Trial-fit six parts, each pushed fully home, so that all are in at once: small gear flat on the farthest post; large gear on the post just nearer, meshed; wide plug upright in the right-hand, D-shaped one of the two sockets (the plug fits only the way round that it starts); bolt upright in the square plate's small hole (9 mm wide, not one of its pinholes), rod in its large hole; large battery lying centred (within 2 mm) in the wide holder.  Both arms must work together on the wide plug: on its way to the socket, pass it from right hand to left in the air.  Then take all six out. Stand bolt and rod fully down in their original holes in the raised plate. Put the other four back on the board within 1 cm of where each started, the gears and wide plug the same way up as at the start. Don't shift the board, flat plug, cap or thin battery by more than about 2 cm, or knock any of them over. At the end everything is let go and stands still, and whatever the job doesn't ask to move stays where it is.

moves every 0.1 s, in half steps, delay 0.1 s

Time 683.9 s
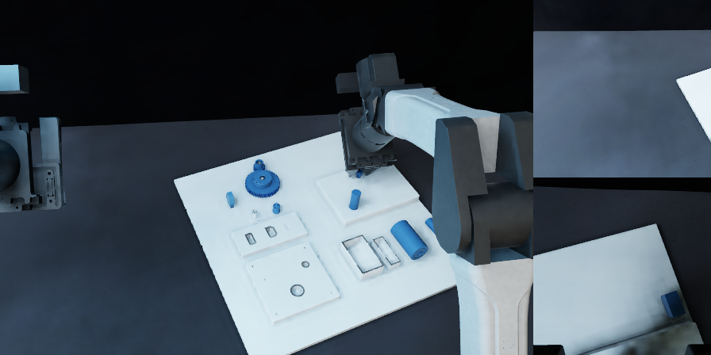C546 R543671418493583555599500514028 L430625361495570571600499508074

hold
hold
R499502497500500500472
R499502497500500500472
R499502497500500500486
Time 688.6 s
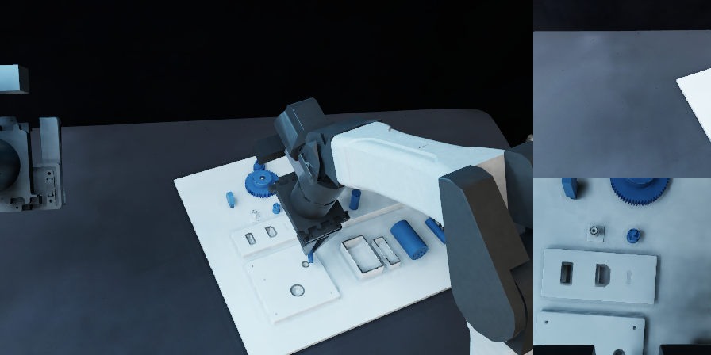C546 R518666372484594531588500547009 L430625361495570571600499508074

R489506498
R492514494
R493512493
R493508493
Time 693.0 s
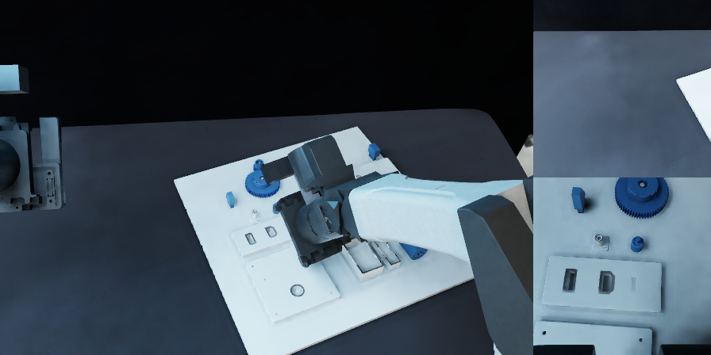C546 R517671371475584549588500547009 L430625361495570571600499508074

R502504494
R502504494
R502504494
R503504495
R503504495
R502504494
R502504494
R502504494
R503504495
R502504494
R502500497
R500496500
R500494500501500498514
R500494500501500498514
R500492500501500498513
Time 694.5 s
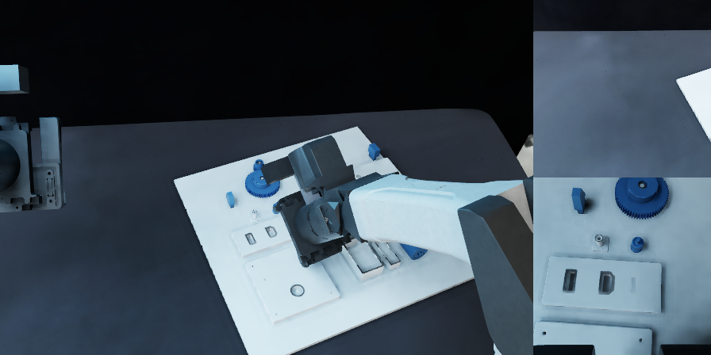C546 R517671371475583549588500547018 L430625361495570571600499508074

R502490501
R502486501
R502484501
R502474501
R502464501
R505438503
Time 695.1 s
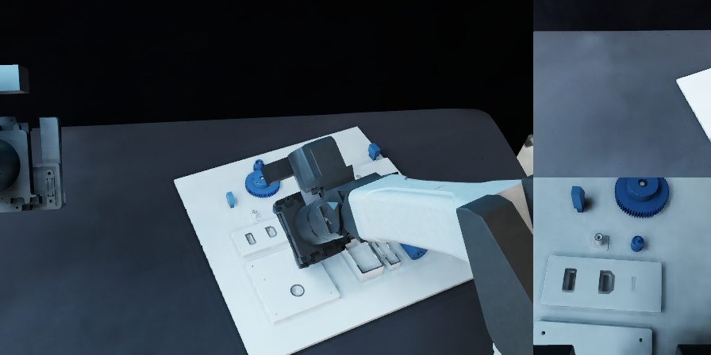C546 R517671371475584548588500547022 L430625361495570571600499508074

R507410507
R527404528506510502505
R550408544508518503505
R565424544506522502500
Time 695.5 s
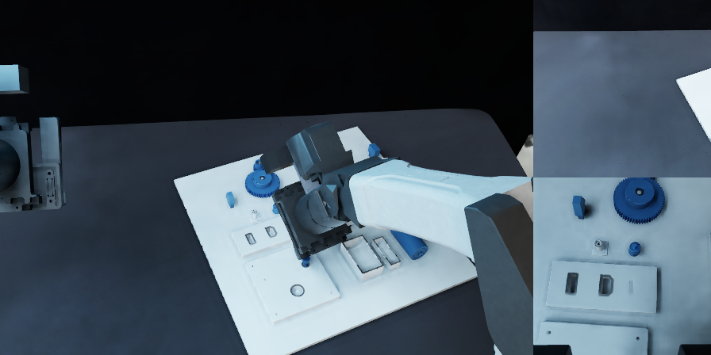C546 R518666373476585548589500545025 L430625361495570571600499508074

R575442543504524501500
R568452542504522501500
R562460540504520501500
R545464533503514499500
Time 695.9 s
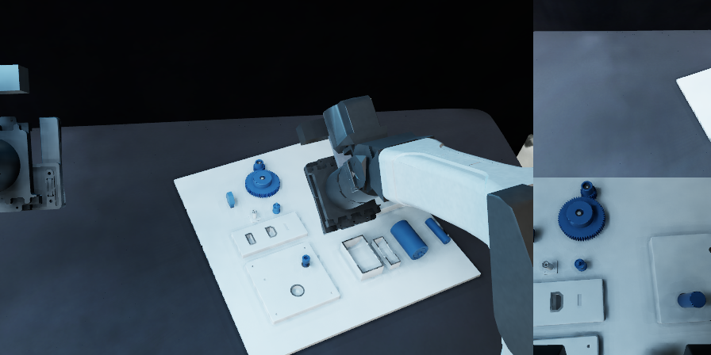C546 R529662380482584551594500533027 L430625361495570571600499508074

R536470529502512501506
R532476524500510500506
R533478522500510500500
R530476520500510500500
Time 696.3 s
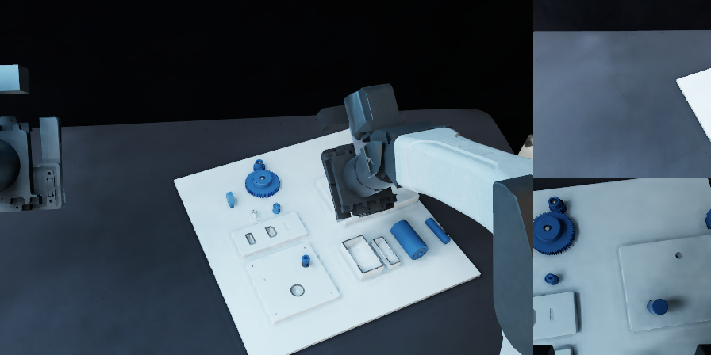C546 R535660385485584553596500527034 L430625361495570571600499508074

R524474519502508501500
R517474514503506499500
R515474513503506499500
R517476514502506501500
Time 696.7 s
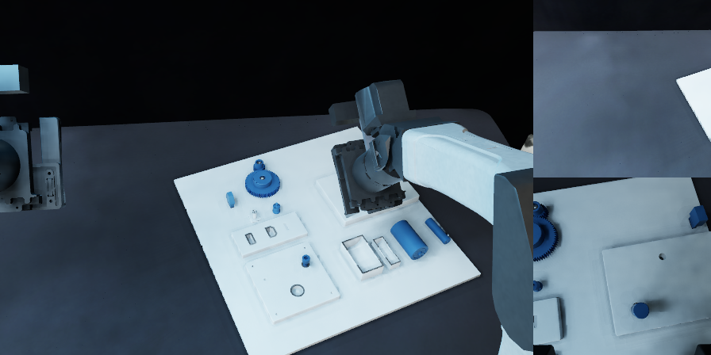C546 R538660386487584553597500523033 L430625361495570571600499508074

R520474516502508501500
R522474517503508499500
R515474513503506499500
R509474511
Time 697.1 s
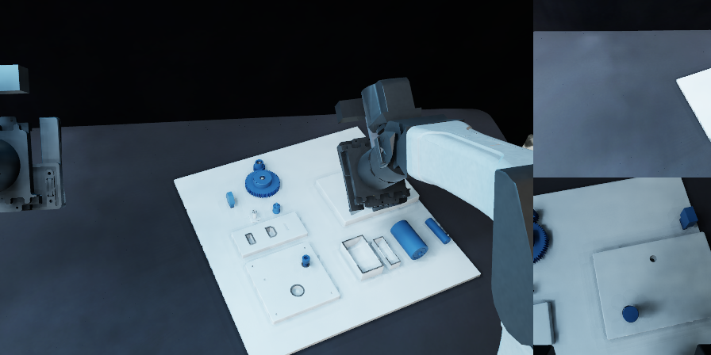C546 R540660388488584554598500521033 L430625361495570571600499508074

R509474508
R509474508
R507474507
R507474507
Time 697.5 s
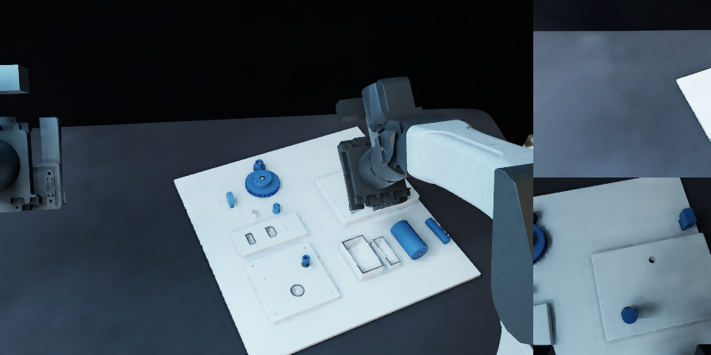C546 R540660388488584554598500521033 L430625361495570571600499508074

R507478507
R506486502
R505494496
R502496497
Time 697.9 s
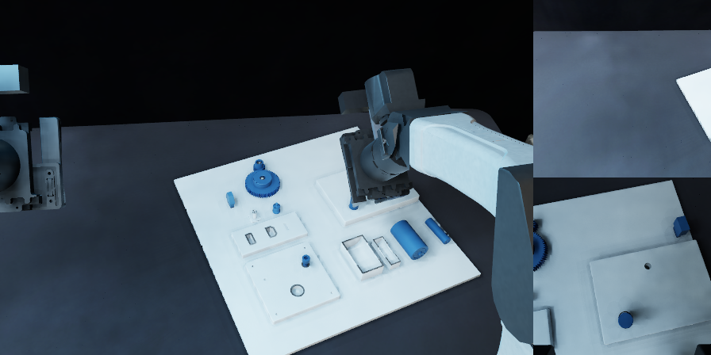C546 R541658389489583554598500520033 L430625361495570571600499508074

R501494498
R499494502
R501494503
R501494503
R501494503
R501494503
R501494503
R501494503
R497500515
R495506528
R494514544
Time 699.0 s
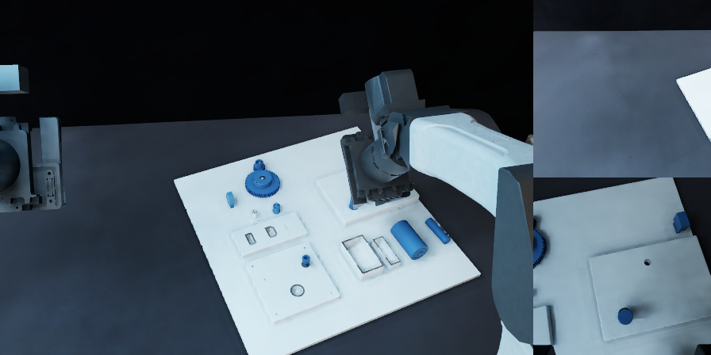C546 R541658389489584554598500520033 L430625361495570571600499508074

R491530552
R494542542
R496550531
R497546529
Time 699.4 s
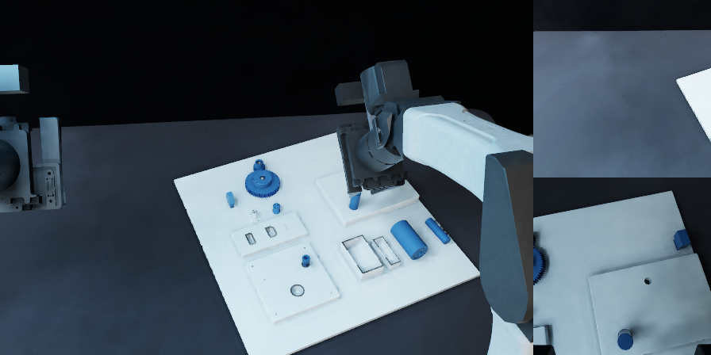C546 R540659395489583554598500520033 L430625361495570571600499508074

R496540531
R496536534
R497532529
R497532529
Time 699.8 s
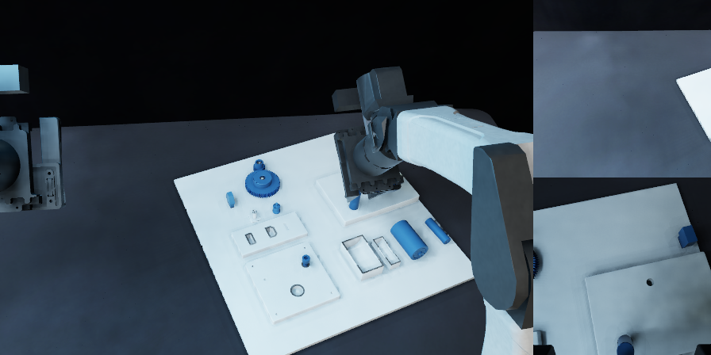C546 R540663396489584553598500520033 L430625361495570571600499508074

R496532527
R496534527
R498532525
R497528522
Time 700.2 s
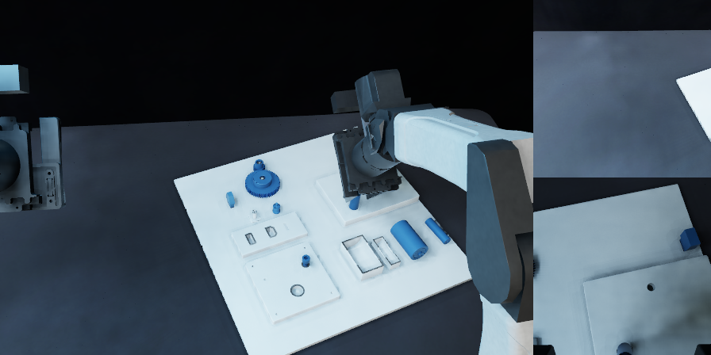C546 R540664398489584554598500520033 L430625361495570571600499508074

R498524521
R499522519
R498520518
R499522516
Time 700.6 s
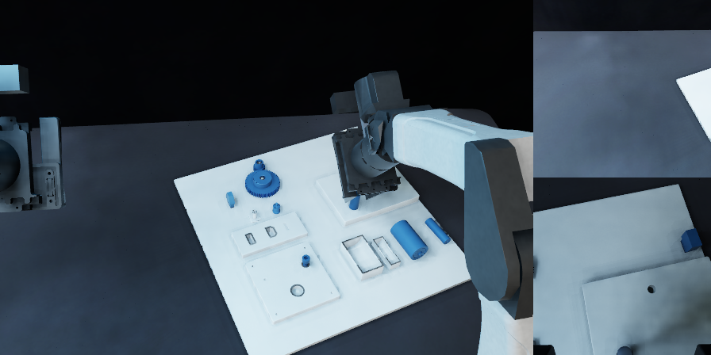C546 R539665398489583554598500520033 L430625361495570571600499508074

R498520513
R500512507
R501502506
R501498503
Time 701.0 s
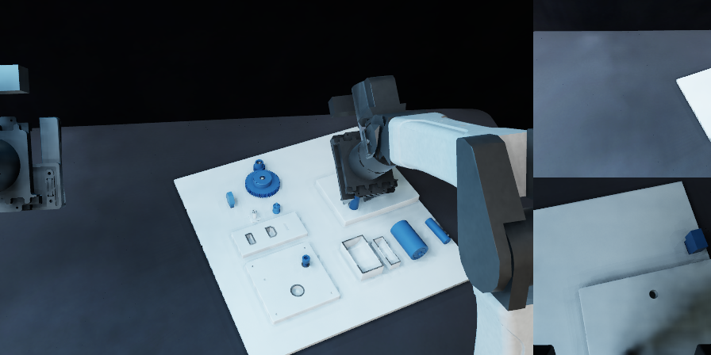C546 R539668400489584554598500520033 L430625361495570571600499508074

hold
hold
hold
hold
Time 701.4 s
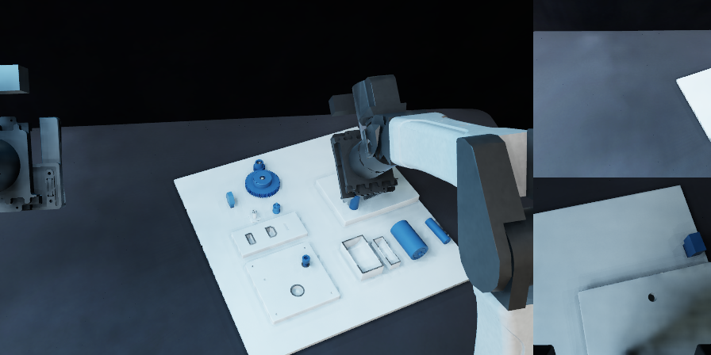C546 R539668401489583555598500519033 L430625361495570571600499508074

R499500497498500499466
R499500497498500499466
R499500497498500499481
R499500497498500499487
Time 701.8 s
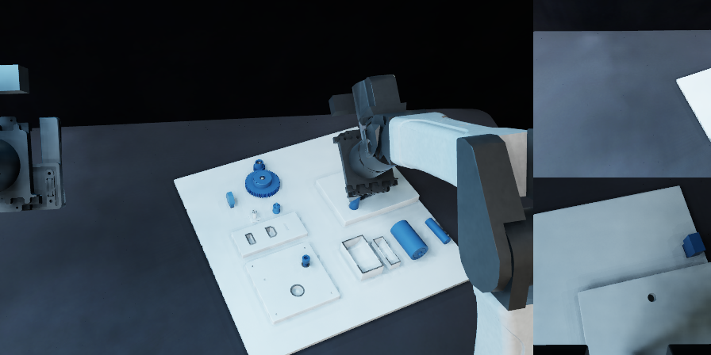C546 R539668401489583555598500519013 L430625361495570571600499508074

R499500497498500499487
R499500497498500499487
R499496497
R500492500500500500490
R499486497
R499480497
R499470497
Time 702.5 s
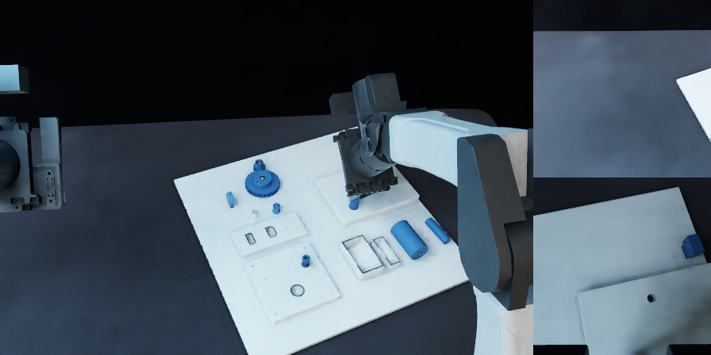C546 R539667401489583555598500519013 L430625361495570571600499508074

R499464497
R499440497
R501420496
R483410469500492500490
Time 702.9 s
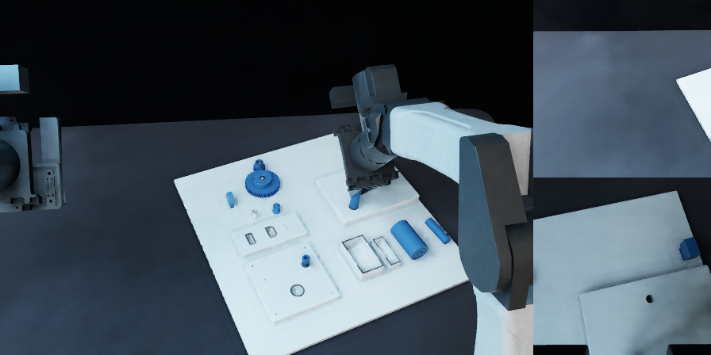C546 R539663401490584554598500519013 L430625361495570571600499508074

R466412436496484499490
R456438405489478498490
R442462393486474495490
R442484390486472495490
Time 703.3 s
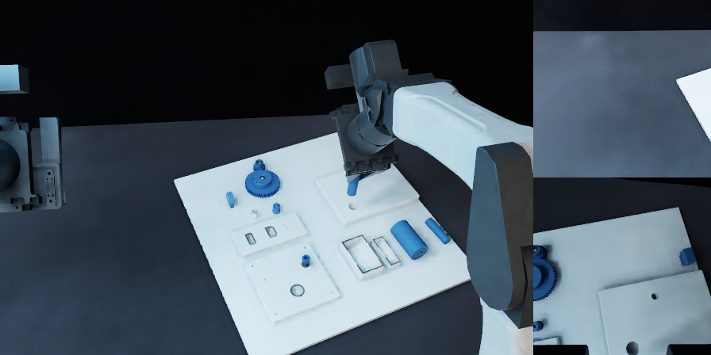C546 R535652397487583554597500523013 L430625361495570571600499508074

R464504408485478494490
R472512406483480493490
R469508407485478494490
R458502394486474495490
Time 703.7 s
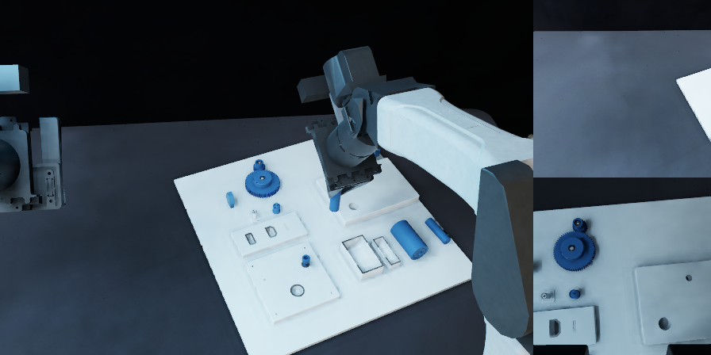C546 R528652387484586549595500532013 L430625361495570571600499508074

R467496413491478496490
R468496415491478496490
R469500411489478495490
R461504397486474495490
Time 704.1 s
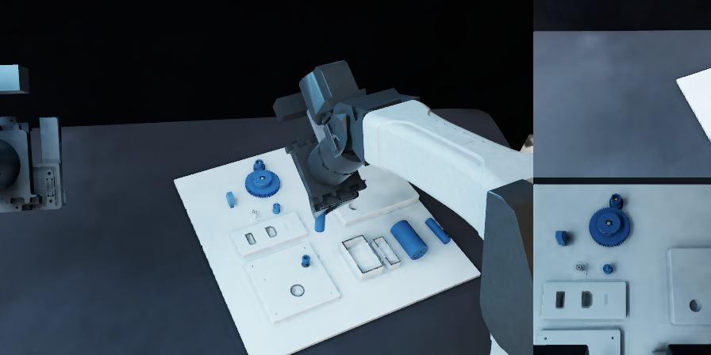C546 R521652377481588544591499541013 L430625361495570571600499508074

R472502413487480494490
R479514421489482495490
R485524429491486496490
R488532429491486496490
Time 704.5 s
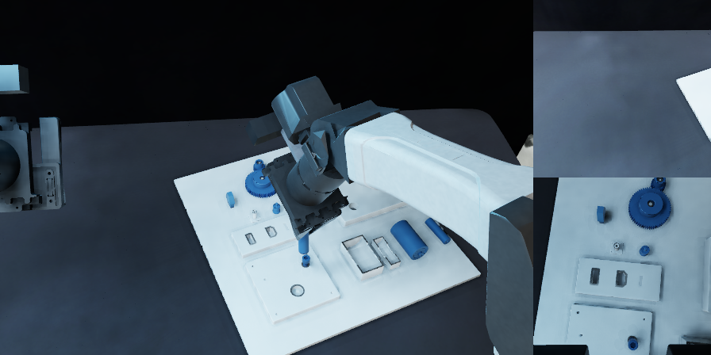C546 R515653368479590538586499550013 L430625361495570571600499508074

R488532446494490498490
R494528469499494502490
R496522485
R494518491505498506490
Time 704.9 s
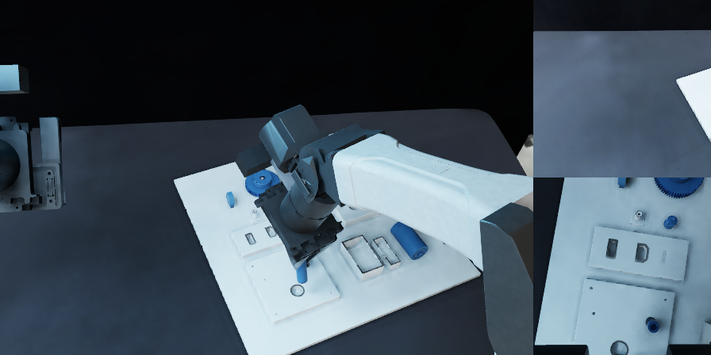C546 R514659361480593532584499555013 L430625361495570571600499508074

R492512494505498506490
R492512494505498506490
R492514494504498505490
R493518493504498505490
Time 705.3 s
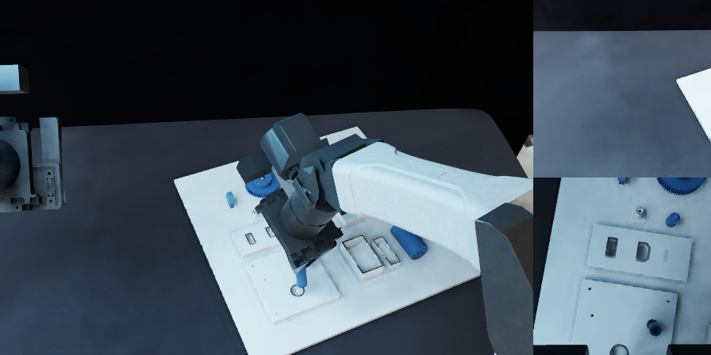C546 R514662361480592533584499555013 L430625361495570571600499508074

R494520491
R495518489
R495514489
R494510491
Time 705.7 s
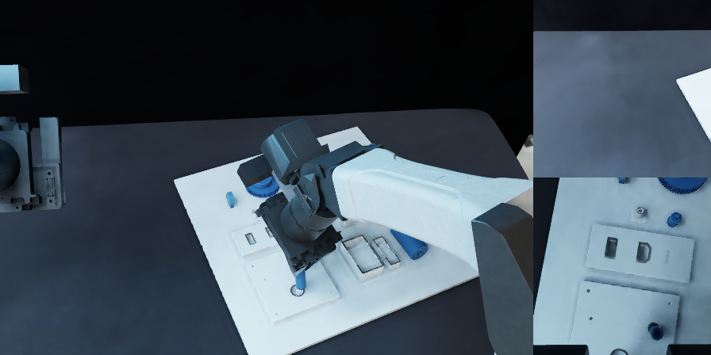C546 R514663361479592533584499555013 L430625361495570571600499508074

R495508489
R495508489
R496508488
R496506488
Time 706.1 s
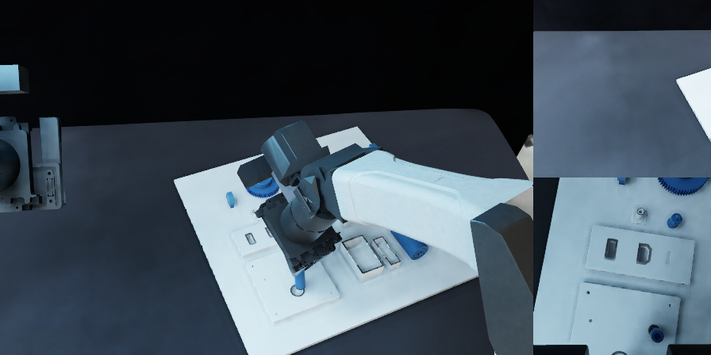C546 R514664361479592534584499555013 L430625361495570571600499508074

R496500492
R494494498
R494492501
R497492501
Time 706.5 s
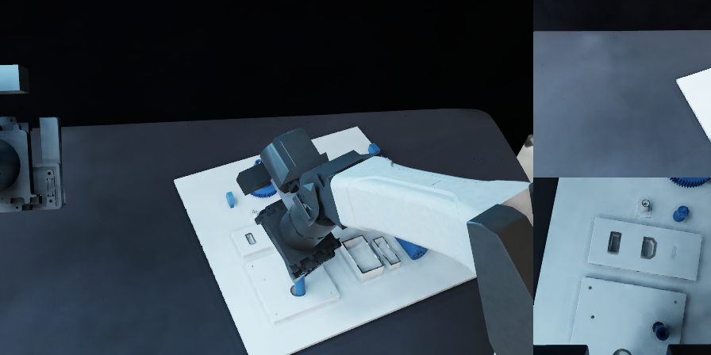C546 R514666360479592533583499555013 L430625361495570571600499508074

R498492499
R499496497
hold
hold
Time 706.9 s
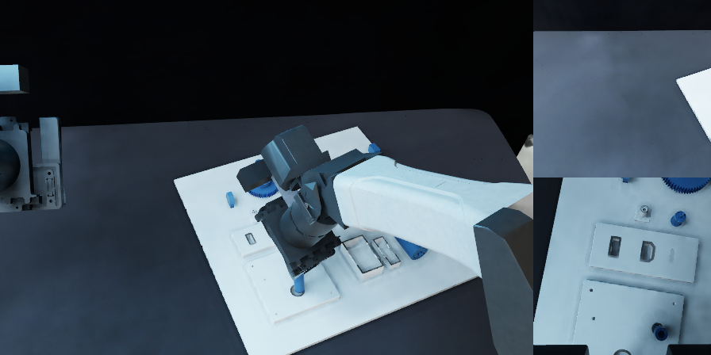C546 R514664360478591535584499555013 L430625361495570571600499508074

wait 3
R498506499
R498510499
R498512499
R497514501
R498512503
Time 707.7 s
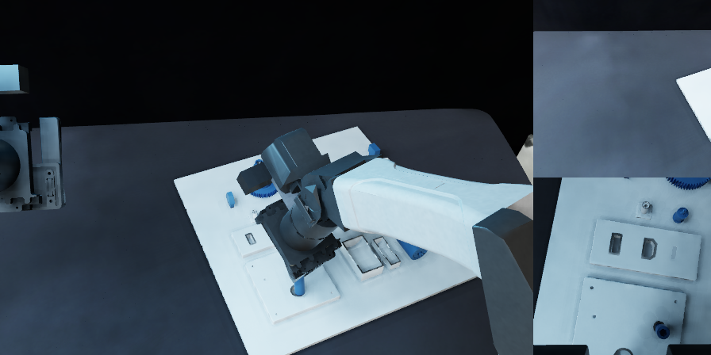C546 R514665359478591534583500555013 L430625361495570571600499508074

R497512505
R496512507
R496512507
R496514507
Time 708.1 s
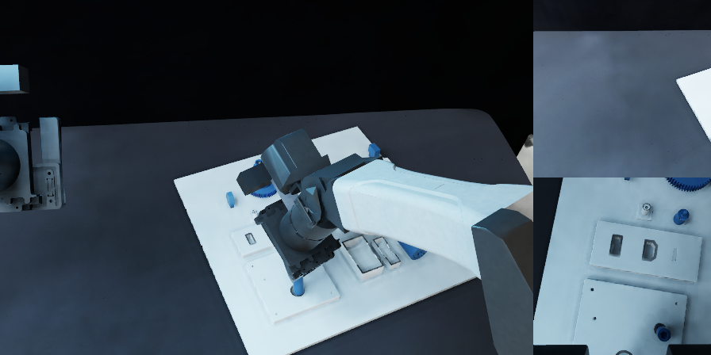C546 R513665360477591535583500555013 L430625361495570571600499508074

R497516505
R497516505
R498516503
R498516503
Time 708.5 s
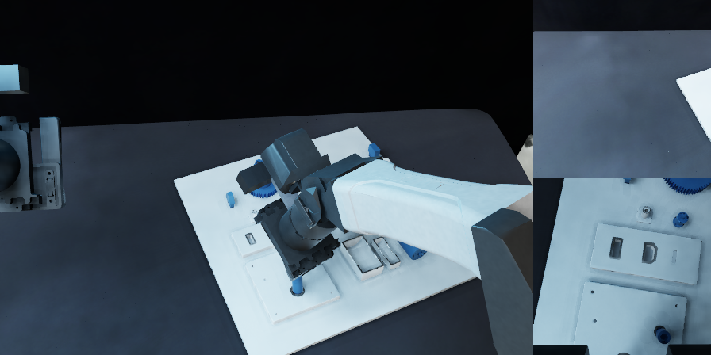C546 R513665360477591535583500555013 L430625361495570571600499508074

R499516502
R499516502
R499516502
R499512502
R499504502
hold
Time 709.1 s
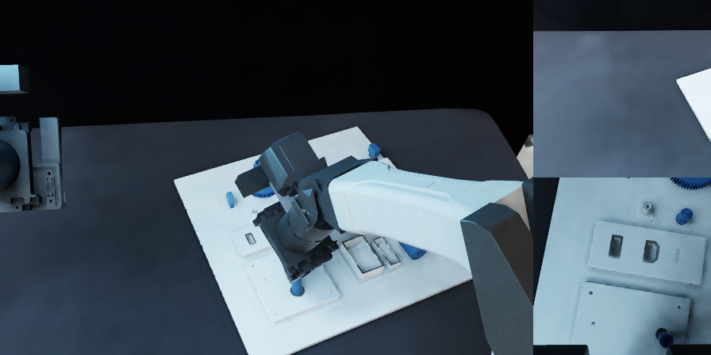C546 R513668360478591534583500555013 L430625361495570571600499508074

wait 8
R500498500503500502490
R502498501507500504490
R503498499508500506490
R504498498512500508490
R505498496515500510490
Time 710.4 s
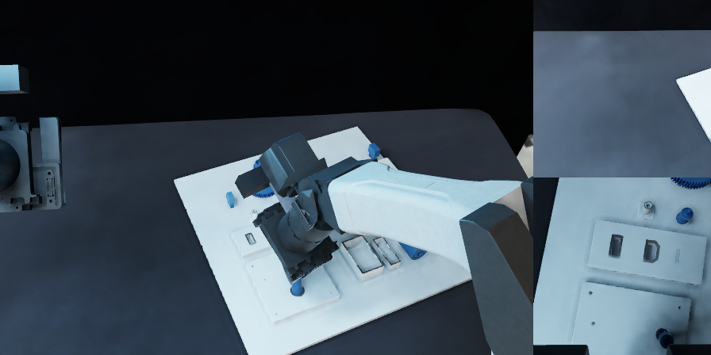C546 R513668360478591535583500555013 L430625361495570571600499508074

R505498496517500511490
R507498497515500510490
R507498497515500510490
R507502497515500510490
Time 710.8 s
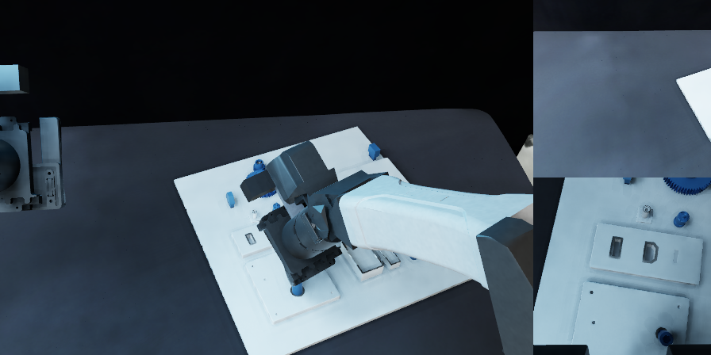C546 R513668360474588540583500555013 L430625361495570571600499508074

R507508497517500511490
R507508497513500509490
R506506499508500506490
R504506498
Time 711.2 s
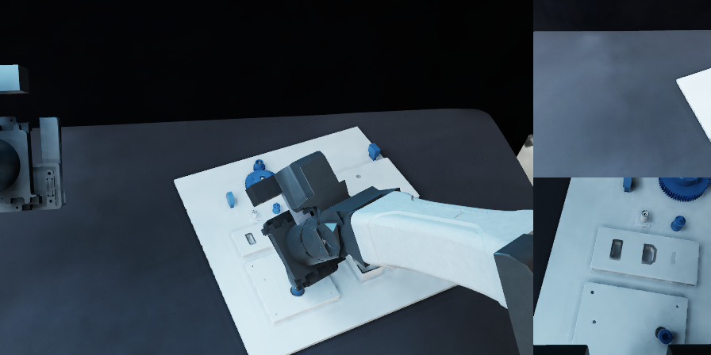C546 R514668359471584545583500555013 L430625361495570571600499508074

R506508499
R506506499
R506508499
R504506498
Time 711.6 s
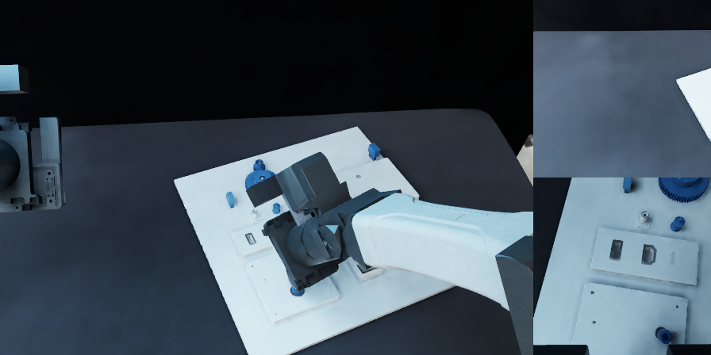C546 R514668359470584546583500555013 L430625361495570571600499508074

R502506497
R502506497
R502506497
R501506498
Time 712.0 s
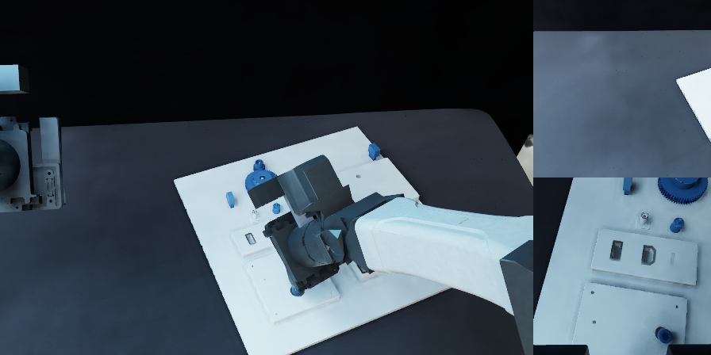C546 R514668359470583547583500555013 L430625361495570571600499508074

R501506498
R502506497
R501502498
R498496499
R498496499500500500514
R498494499500500500514
R500494500500500500514
R503494499
R506488499
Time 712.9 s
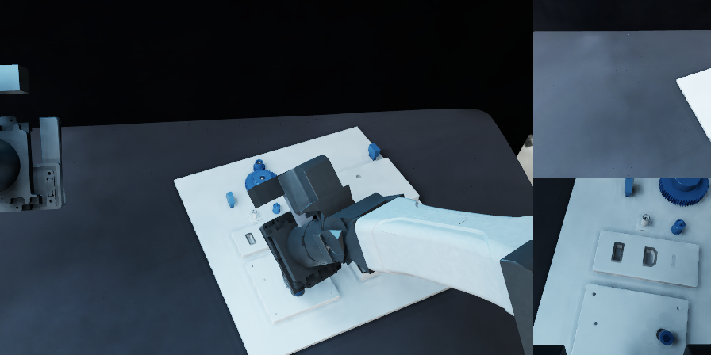C546 R513668359469583547583500555027 L430625361495570571600499508074

R506482499
R506468499
R504452498
R506424499499504497500
R507400500498506499500
R521410505493522500500
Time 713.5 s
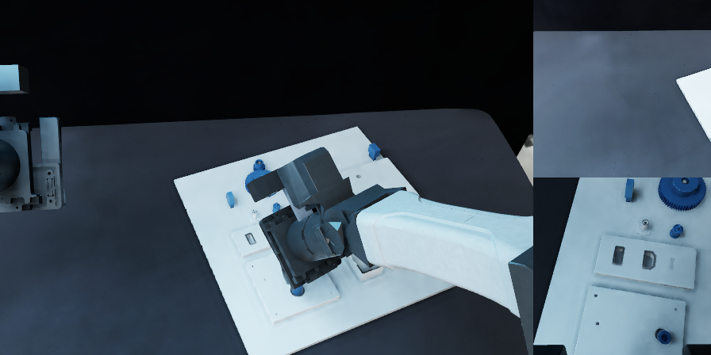C546 R513663360468582547583500555027 L430625361495570571600499508074

R535434502483536500500
R550470498474548499508
R558490496470554499508
R557502498468556498508
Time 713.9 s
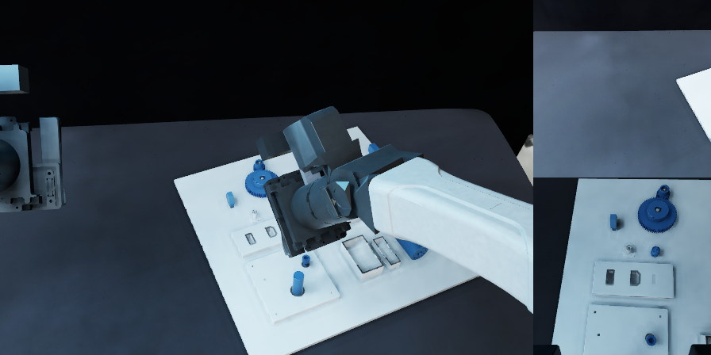C546 R514652363470582549590507544033 L430625361495570571600499508074

R553506500468556498500
R551506503469556496506
R553504504469558496505
R552502506471558497506
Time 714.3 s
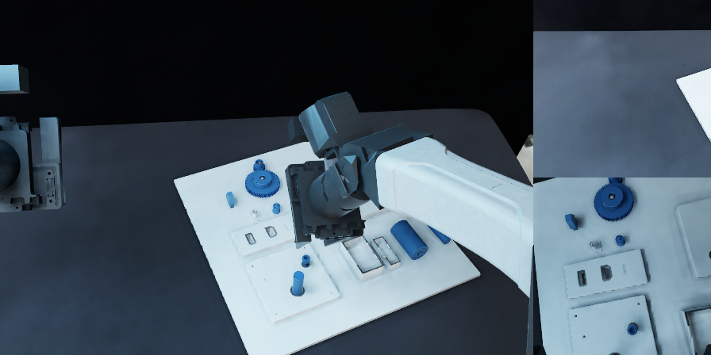C546 R519653366479587545597514519041 L430625361495570571600499508074

R552502506471558497500
R551502503471558497506
R551502503470558499500
R551502503470558499507
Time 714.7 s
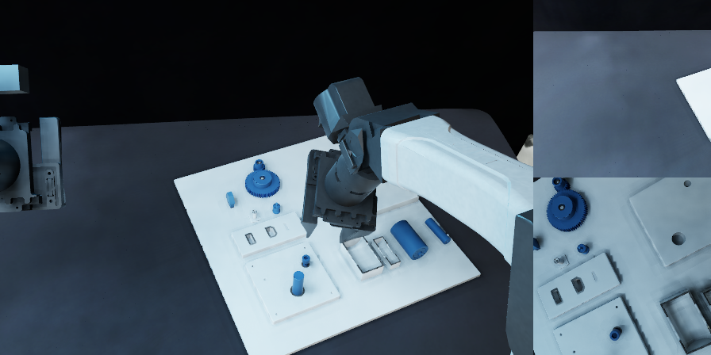C546 R524653369487591539598518492047 L430625361495570571600499508074

R550502500470558499500
R549500499470556499507
R547500498468556498500
R546500500468556498506
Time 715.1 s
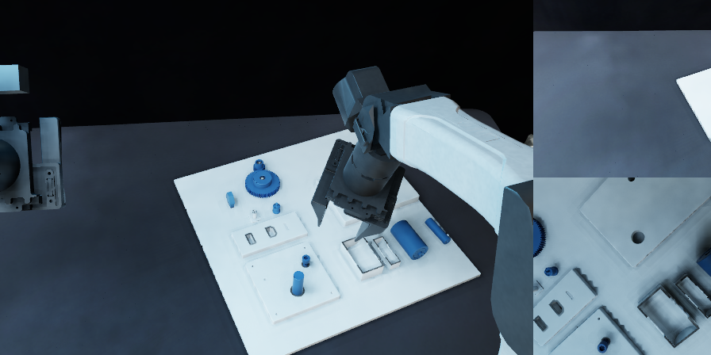C546 R529653372493595532592519464055 L430625361495570571600499508074

R547500498468556500500
R547500495468556500507
R545500494468556500500
R541498496467554502506
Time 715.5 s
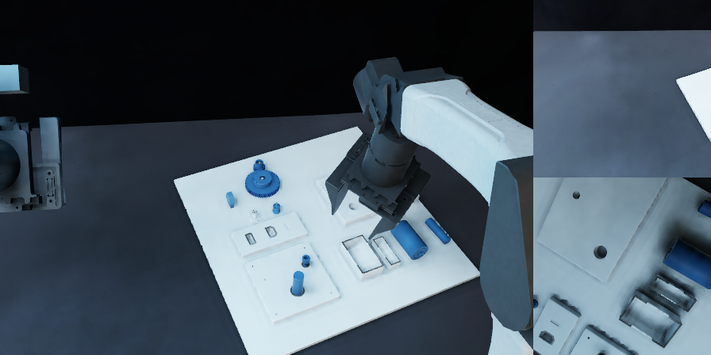C546 R535653376498597522578516440063 L430625361495570571600499508074

R539498495467554502500
R539500495466554504506
R538502494466554504505
R534526492469548503505
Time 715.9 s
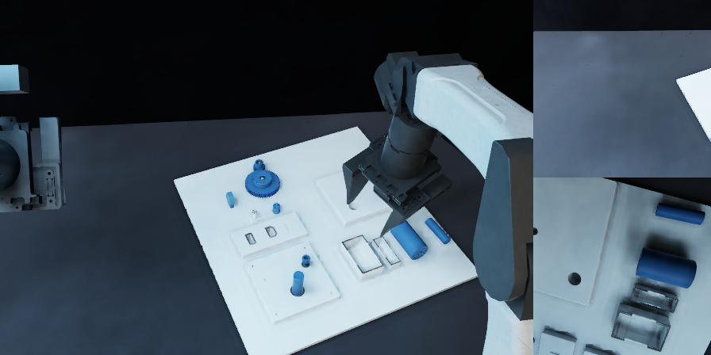C546 R541654379500599513560510421070 L430625361495570571600499508074

R530544491472540503500
R522542486477528501500
R516544484481518499500
R510544485486510500500
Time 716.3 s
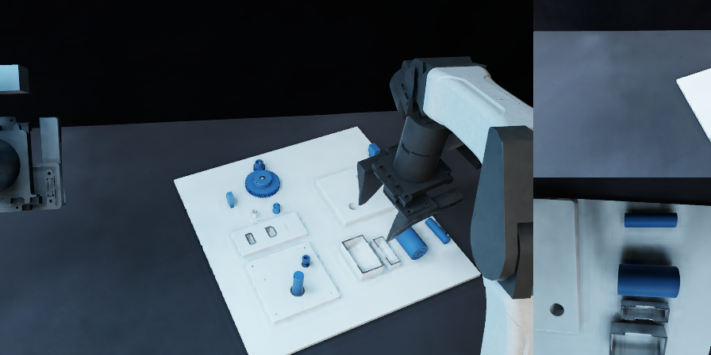C546 R545658380499600504545504411073 L430625361495570571600499508074

R508544491488506499500
R509544497493506500500
R510536500494504498500
R512530501497504498500
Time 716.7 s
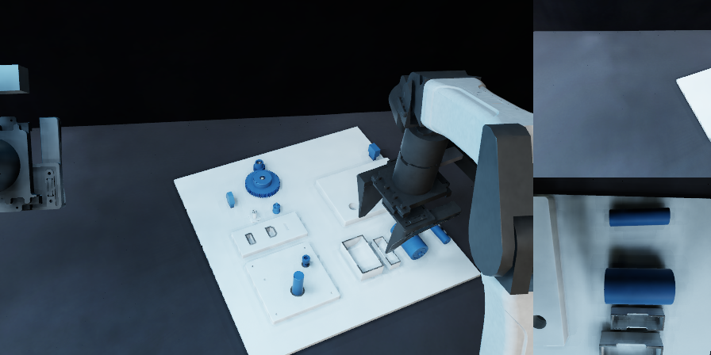C546 R545663379499600500543501410073 L430625361495570571600499508074

R511528502
R512530501497504498500
R513530499494504498500
R512528501494504498500
